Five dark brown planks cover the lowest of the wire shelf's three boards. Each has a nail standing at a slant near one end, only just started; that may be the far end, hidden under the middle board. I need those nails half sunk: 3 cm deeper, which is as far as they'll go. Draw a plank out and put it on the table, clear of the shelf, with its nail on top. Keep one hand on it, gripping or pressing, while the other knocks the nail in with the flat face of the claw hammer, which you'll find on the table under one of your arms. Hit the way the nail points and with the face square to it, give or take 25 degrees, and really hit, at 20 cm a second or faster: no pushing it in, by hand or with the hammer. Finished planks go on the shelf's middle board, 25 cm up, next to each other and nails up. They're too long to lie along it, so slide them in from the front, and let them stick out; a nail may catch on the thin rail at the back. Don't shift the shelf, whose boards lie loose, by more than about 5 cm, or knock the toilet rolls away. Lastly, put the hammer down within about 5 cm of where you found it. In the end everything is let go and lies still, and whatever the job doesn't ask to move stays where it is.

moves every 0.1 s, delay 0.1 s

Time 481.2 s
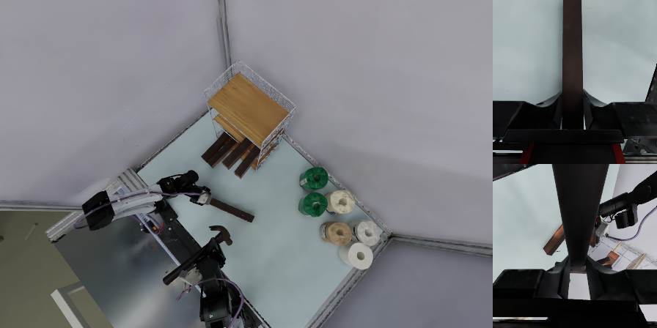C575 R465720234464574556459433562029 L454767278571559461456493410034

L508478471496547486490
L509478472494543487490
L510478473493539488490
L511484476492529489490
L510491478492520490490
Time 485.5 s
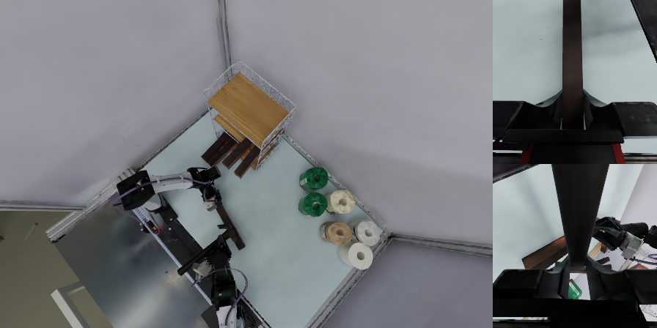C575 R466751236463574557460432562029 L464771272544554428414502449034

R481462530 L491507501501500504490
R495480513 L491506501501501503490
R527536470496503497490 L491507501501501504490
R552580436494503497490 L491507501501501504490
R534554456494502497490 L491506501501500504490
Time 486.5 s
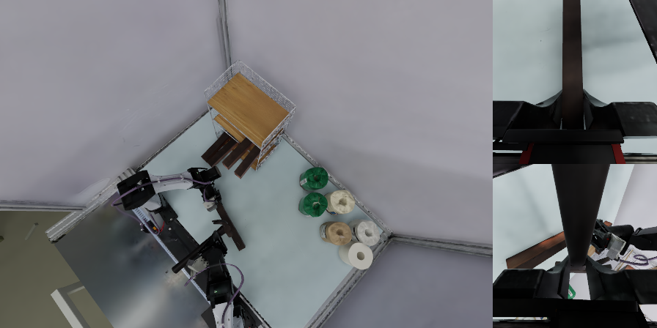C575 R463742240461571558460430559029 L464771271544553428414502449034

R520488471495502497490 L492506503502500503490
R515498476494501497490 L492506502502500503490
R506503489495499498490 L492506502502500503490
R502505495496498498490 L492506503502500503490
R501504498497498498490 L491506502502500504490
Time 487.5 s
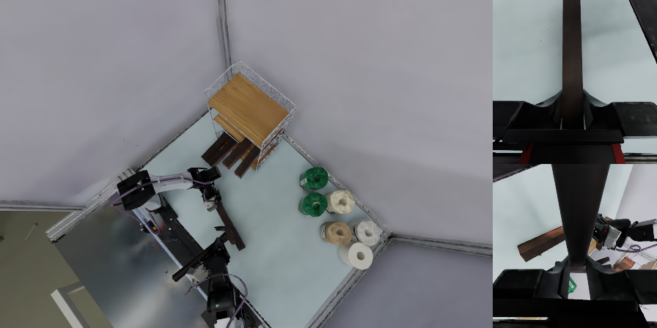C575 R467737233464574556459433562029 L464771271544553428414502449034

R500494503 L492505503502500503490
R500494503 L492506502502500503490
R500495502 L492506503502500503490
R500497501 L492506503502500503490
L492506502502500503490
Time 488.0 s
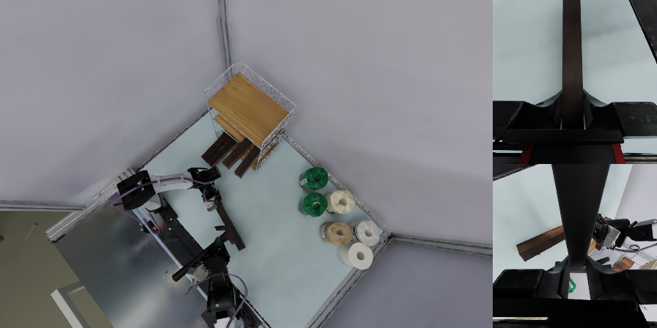C575 R467736233464574556459433562029 L464771271544553428414502449034

L492505502502500503490
R493504512 L495505501501500502490
R486509524 L498505500500500501490
R483512532 L498505500
R481511534 L496506500
R487502524504502501490 L496506500
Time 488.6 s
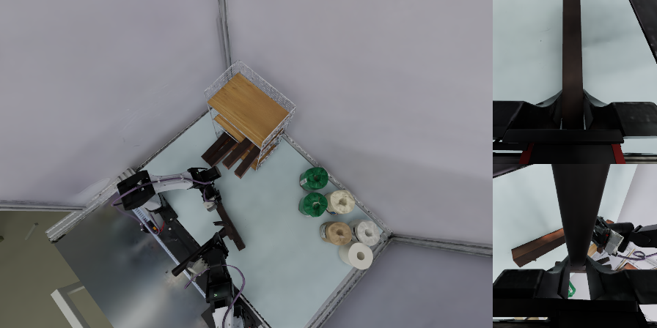C575 R465741238463576553458435564029 L464771271544553428414502449034

R493494515505503501490 L496506500
R521527479505503501490 L496506500
R546564446504503500490 L496506500
R529544461 L496506500
R503508492497502498490 L496506500
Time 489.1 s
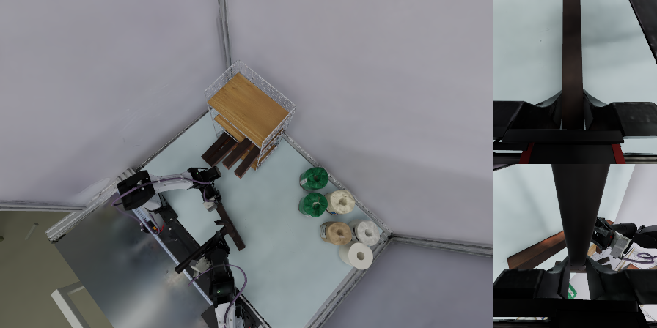C575 R469750235463573558460431561029 L464771271544553427414502449034

R470466530 L496506500
R466459537 L496506501
R481470523 L496506501
R496489506498504499490 L496506501
R528545463495505498490 L496506501
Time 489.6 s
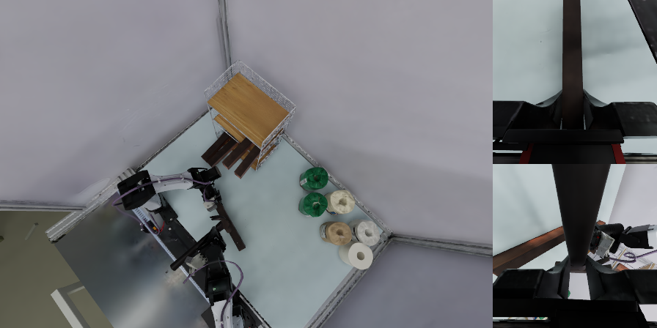C575 R462738244460570559458429557029 L464771271544552427414502449034

R552589429493504498490 L496506501
R534563449494503498490 L496506501
R503514488494502498490 L496506501
R470465530 L495506501
R465458537 L495506502501499503490
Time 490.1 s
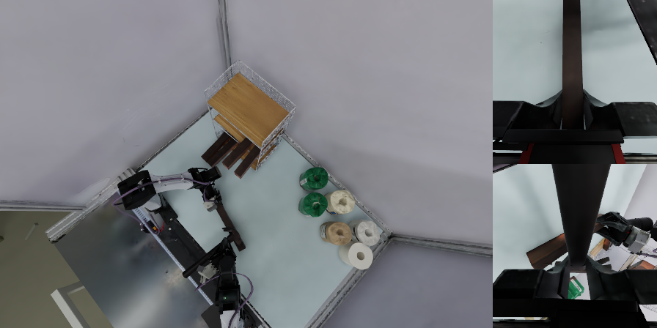C575 R471751233464574557459432561029 L465771270544552427414502449034

R481470523 L495506502501499503490
R496489507498505499490 L495506502501499503490
R526544465495505498490 L495506502501499503490
R550586432493504498490 L495506502501499503490
R532562451494503498490 L495506502501499503490
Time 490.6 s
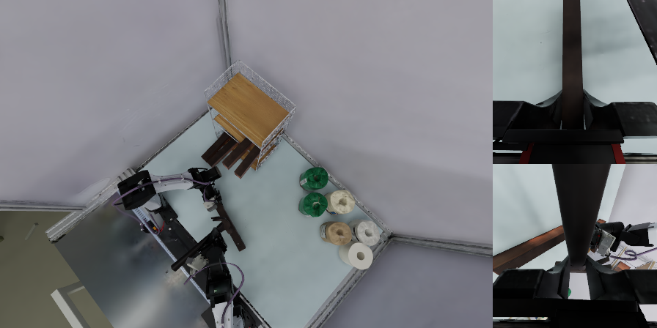C575 R465743240461570560459429557029 L465771270544552427414502449034

R504515487494502498490 L495506502501499503490
R475462521 L495506503502499503490
R473447522 L495506503502499503490
R495450500 L495506503502499503490
R513466477498504499490 L495506503502499503490
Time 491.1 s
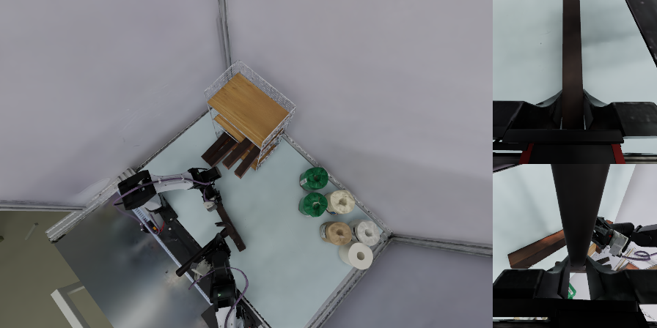C575 R466741238461571558458430558029 L465771270544551426414502449034

R517495469494504498490 L495506503502499503490
R514510471491503498490 L495506503502499503490
R506513483493501498490 L495506503502499503490
R502512491495500499490 L495506503502499503490
R501509494497500499490 L495506503502499503490
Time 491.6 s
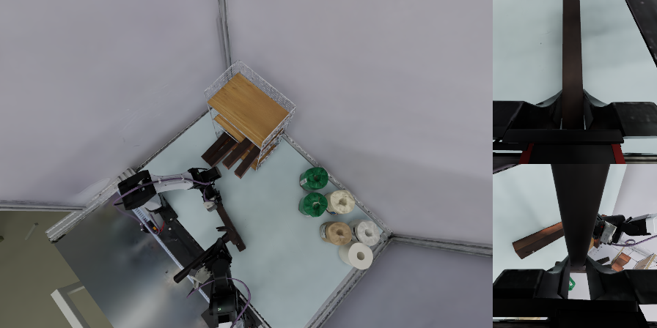C575 R469734232463572558460431560029 L465771270544551426414502449034

R501508495 L495506503502499503490
R501507496 L495506503502499503490
R501507496 L495506503502499503490
R499500495496501499490 L495494500496500502490
R497493495495502499490 L496481497491500501490
R493479498495502499490 L499468495488500499490
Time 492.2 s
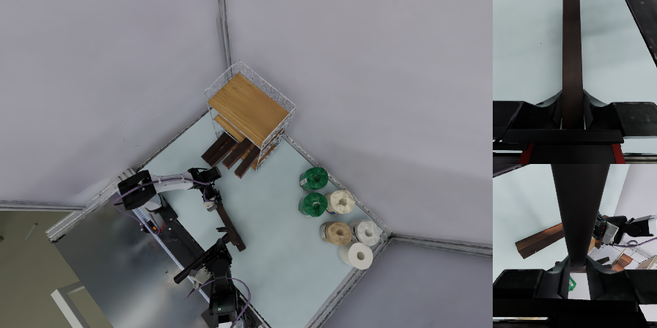C575 R470735231463574557459432562029 L465771270544551426414502449034

R489462504498502499490 L503454494485499497490
R485453511502501500490 L511442493486499495490
R486454513505501501490 L516433493488499492490
R492472508502502501490 L517427498489493490490
R497488504499503500490 L514425501490487489490
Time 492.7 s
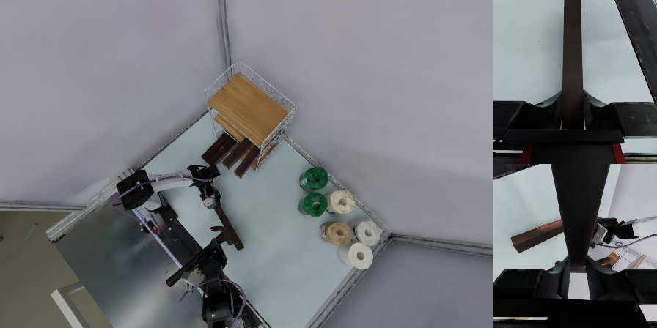C575 R465722233462573557458432560029 L463766271543551425415494447034

R500497501498503500490 L504433507490476490490
R500498501498503500490 L496442512491469492490
R499495502 L488454515491464494490
R499494503 L489459517492463494490
R499493504 L491460519494462493490
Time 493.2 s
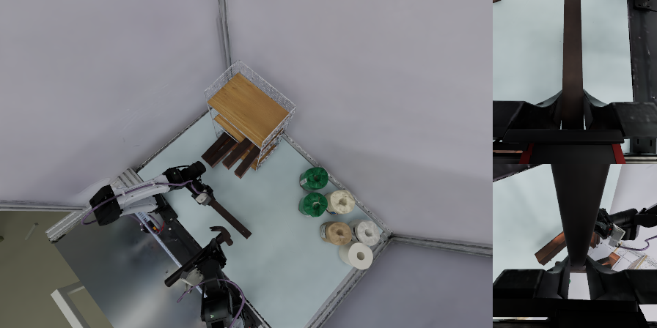C575 R465722233463575556458433562029 L457755276566551444438494422034

R500494503 L492461520496461492490
R500496502 L493460522497460491490
L493461525498459491490
L493460528499457490490
L491461528499456490490
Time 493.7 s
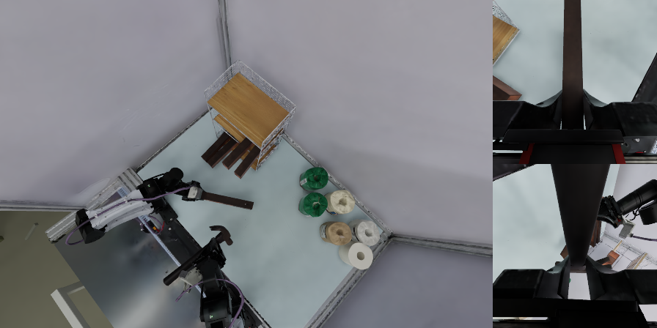C575 R465720234464574557460433562029 L448750284583553485485495401034

L489461527499456489490
L487460528499456488490
L486459530500454488490
L485455532500453486490
L486447531501455485490
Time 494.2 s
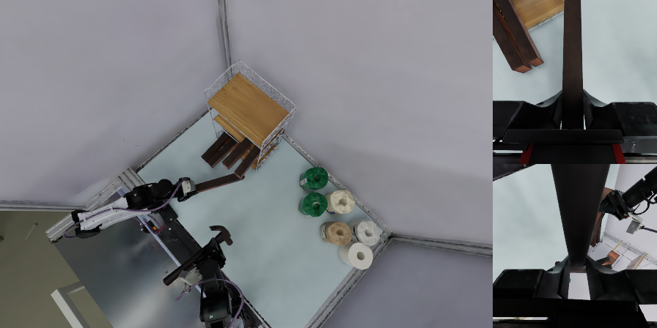C575 R465720234464574557460433562029 L439749291577558528535499406034

L487437531502455482490
L494419528504462481490
L500411523504470483490
L508405516504480484490
L513404511504487484490
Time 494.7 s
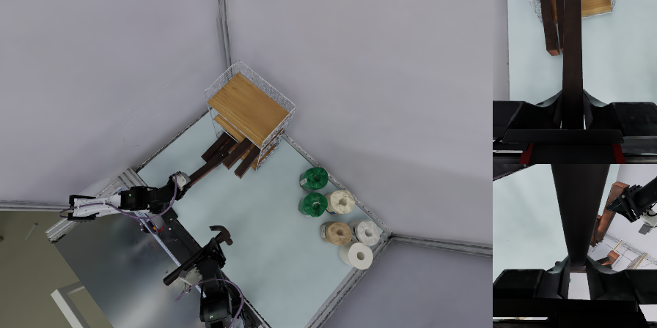C575 R465720234464574557460433562029 L432738298557560556567505426034

L517411504503491485490
L519418501503493485490
L521427500503494486490
L522433499503495485490
L516446501502495484490
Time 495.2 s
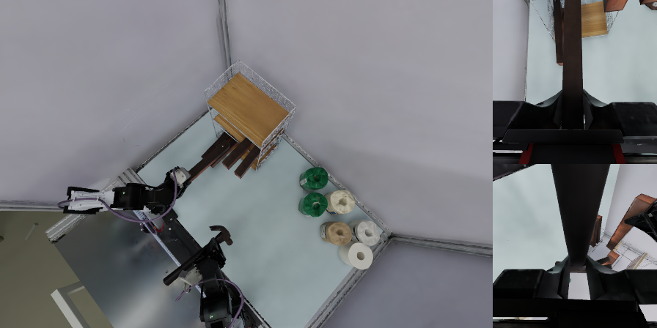C575 R465720234464574557460433562029 L437717297553559560570509429034

L510456503502495484490
L504463504501495483490
L503464505501495483490
L506463504501495482490
L507462504501495481490
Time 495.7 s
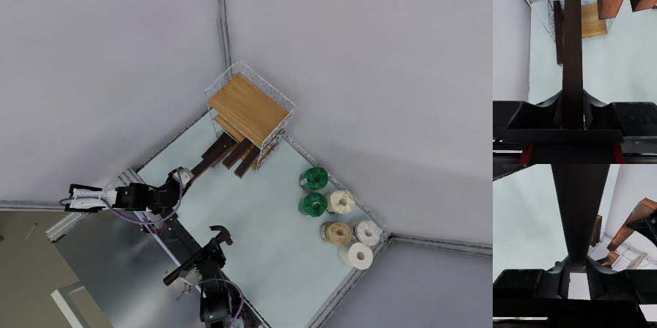C575 R465720234464574557460433562029 L439714297552560561570511430034

L507465504502496482490
L506473503501497486490
L506484502501499491490
L506492500500500495490
L506499499
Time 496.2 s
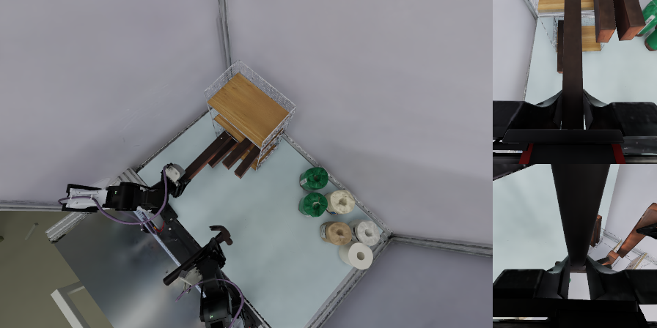C575 R465720234464574557460433562029 L440705298557551564574501433034

L503502499
L502503499
L501504499
L501504499
L500505499
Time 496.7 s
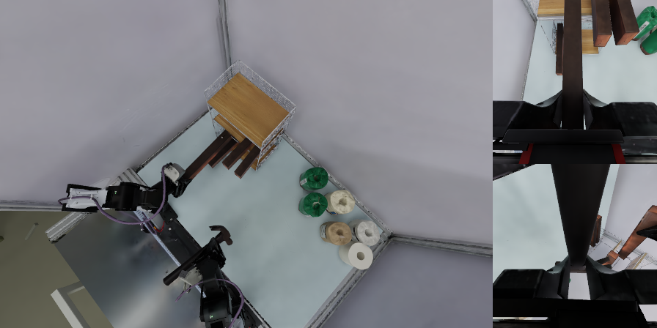C575 R465720234464574557460433562029 L441704298558549565574499433034

L501505498
L501504498
L501504498
L500504499
L500504499
L499503499
L499503499
hold
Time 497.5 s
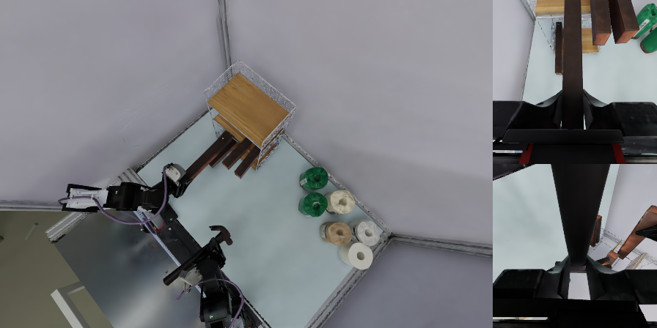C575 R465720234464574557460433562029 L441704298559550564574499433034

hold
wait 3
L508496500503501497490
L516493500506503493490
L525493503505506492490
L530490508503507492490
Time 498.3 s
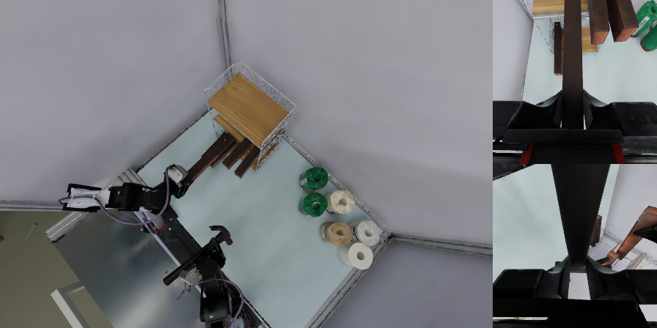C575 R465720234464574557460433562029 L443706297560549563572501431034

L532487515501506492490
L533486519500505493490
L539488523500505494490
L543488526500506494490
L545485531500505493490
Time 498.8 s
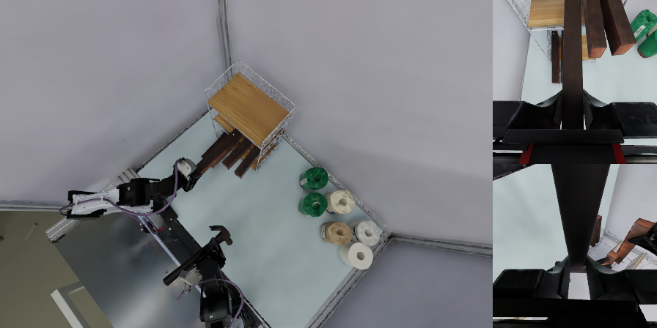C575 R465720234464574557460433562029 L452706305562548562571500429034

L545479533501505492490
L545474533501505491490
L545469533502505489490
L542473529500504492490
L538477525498503494490
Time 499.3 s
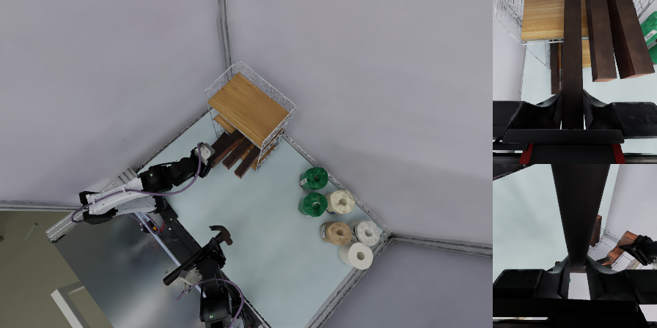C575 R465720234464574557460433562029 L464710318559553561571501430034

L537479522496503496490
L535483520495503497490
L529483518497503497490
L524484515498503496490
L520484513500502495490
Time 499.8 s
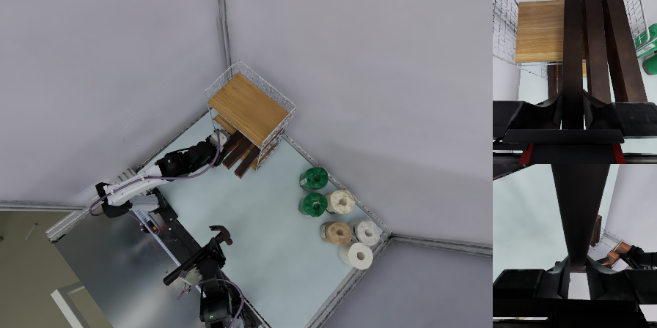C575 R465720234464574557460433562029 L477708328559556559571498430034

L520484513501502494490
L518488513502501494490
L516491513504501493490
L508499512504499495490
L503507512504497497490
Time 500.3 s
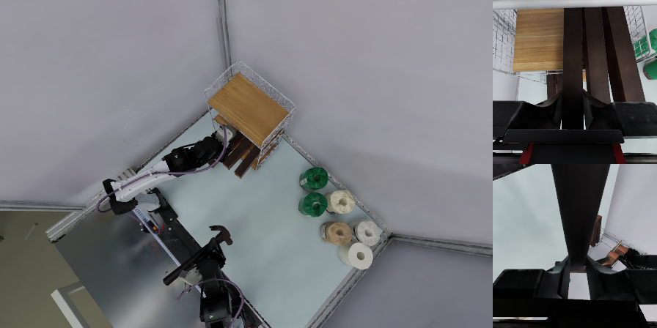C575 R465720234464574557460433562029 L481709332559555559571499430034

L502506510504497498490
L500502507503498498490
L498498505
L498497503
L498497503
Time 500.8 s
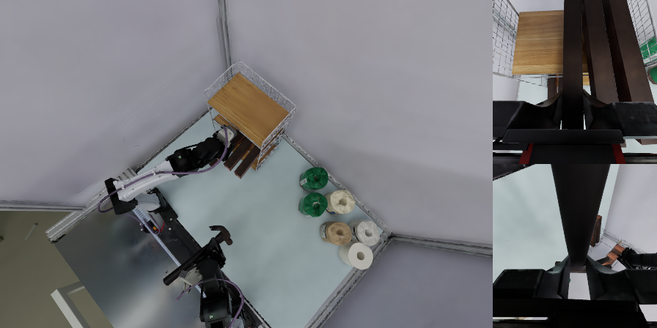C575 R465720234464574557460433562029 L482711334559552562573500431034

L498497502
L498497502
L498497502
L498497501
L498497500
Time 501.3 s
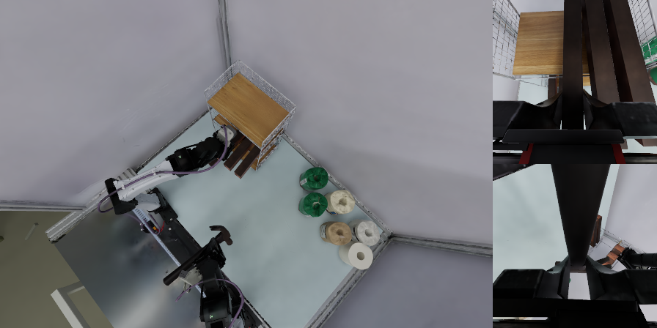C575 R465720234464574557460433562029 L482712335558552562573500432034

L499497499
L499497499
L500497499
L500497499
L500497498
L500497498
L500497498
L500497499
L501497499
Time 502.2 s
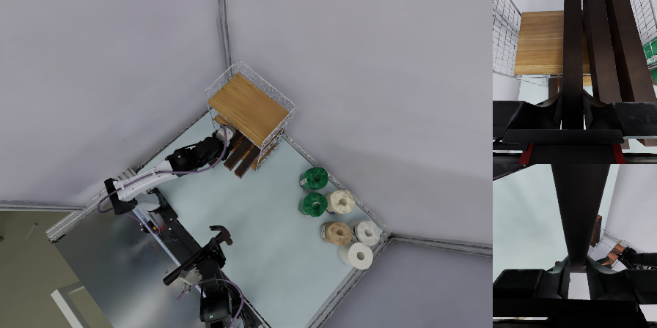C575 R465720234464574557460433562029 L481712335558552563573500432034

L501497499
L502497499
L502497499
L502497499
L502497500
L502497500
L501497500500500499514
L501497500500500499507
L501497500500500499507
L500504499
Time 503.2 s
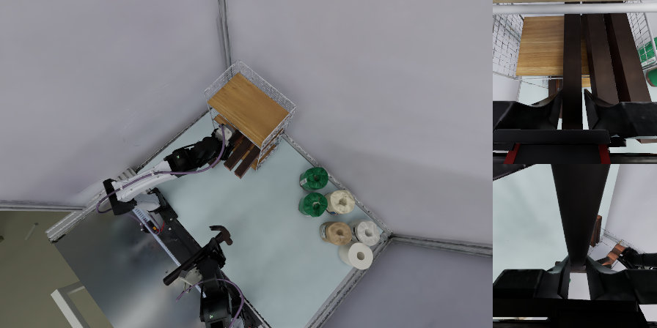C575 R465720234464574557460433562029 L482708335560548564573499432042

L500515499497500505500
L499520499496500507500
L499520499496500507500
L494513496495500508500
L490503493495500509500
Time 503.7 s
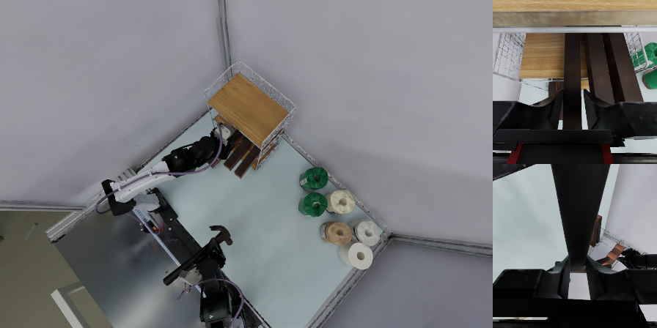C575 R465720234464574557460433562029 L482707335561548564573498432041

L486486489497499506500
L484475487498498503500
L473483476499497502500
L463491463499497502500
L453497453
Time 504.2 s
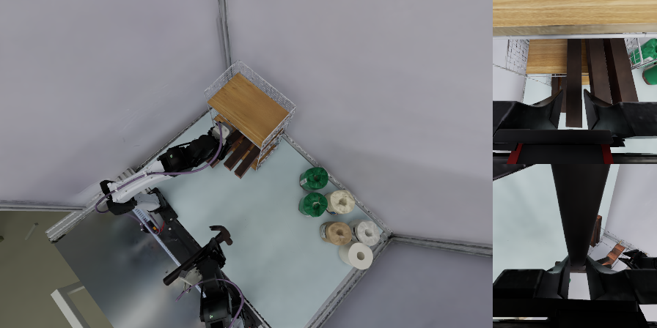C575 R465720234464574557460433562029 L478702332558552563574500432041

L447500450499497501500
L449507455499498501500
L453516460499500501500
L459535481499500501519
L463548501499501501519
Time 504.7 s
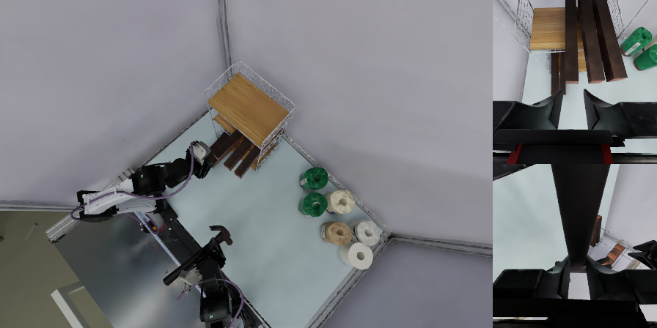C575 R465720234464574557460433562029 L462699313562549562572498430043

L472559518500499501514
L482560527501498499500
L498562522502500496487
L507563518503501495487
L513563513504502494490
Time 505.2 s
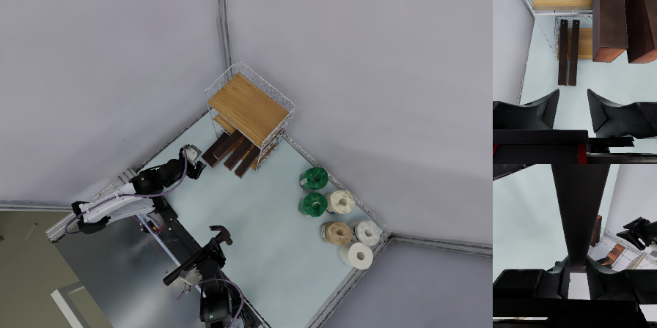C575 R465720234464574557460433562029 L449724319555553564576499435052

L514562512504502494500
L514550512504502495500
L514540512503502496500
L515527514503501496500
L515522514503501496500
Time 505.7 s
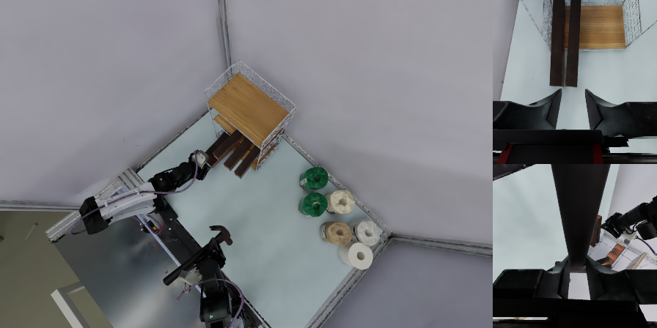C575 R465720234464574557460433562029 L451748322556554563575499434047

L510525512502501499500
L506529510500501501500
L502523506
L500514503
L499507500
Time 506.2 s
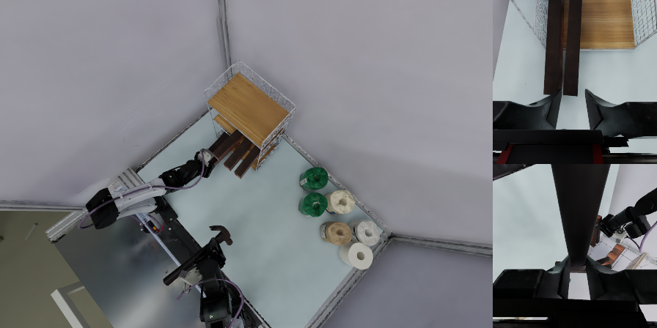C575 R465720234464574557460433562029 L455756326555555563576500435047

L499505500
L497507499
L496508498
L496507498
L498504499
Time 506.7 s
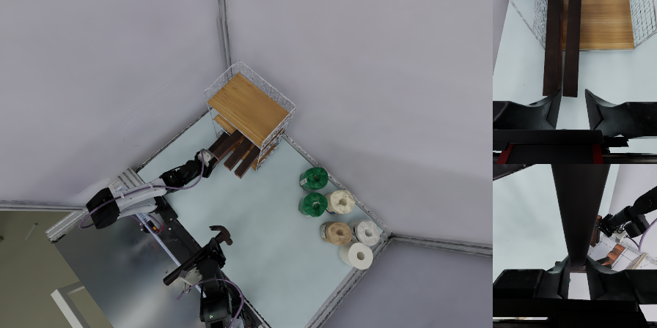C575 R465720234464574557460433562029 L455757326556554563575499434047

hold
hold
hold
hold
hold
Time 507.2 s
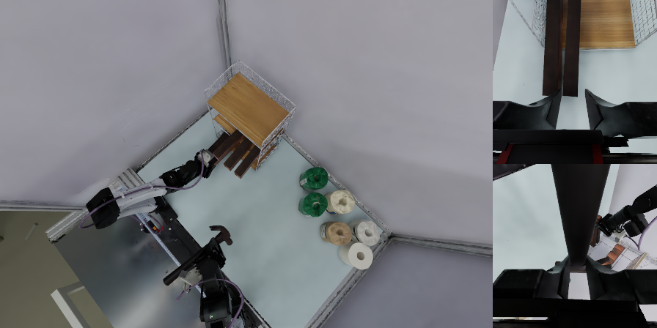C575 R465720234464574557460433562029 L455757326556554563575499434047

L506500507501500499500
L513500514501500498500
L516505518
L518506519
L520501520503499496500
L522497521504498495500
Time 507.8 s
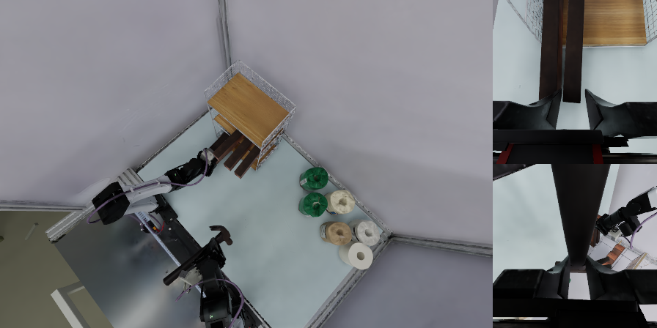C575 R465720234464574557460433562029 L456764329554557562575500434047

L527496521504495495492
L532496521504493496492
L532495520503494496495
L530495517503496495500
L524496515502498495500
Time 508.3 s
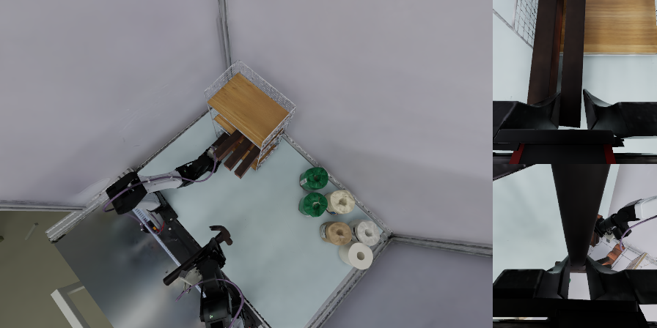C575 R465720234464574557460433562029 L462769334551557564577501437039

L522497514502498496500
L518495511502499496500
L515492508501499496500
L512490506501499496500
L512490505501499497500
